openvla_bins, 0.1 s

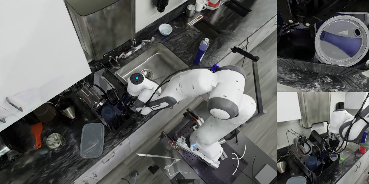R -34 70 1287, -7 40 91, 59 -72 36, 88. Camera 1491, 0 -46 -89

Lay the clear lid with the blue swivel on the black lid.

128 128 128 128 128 128 255
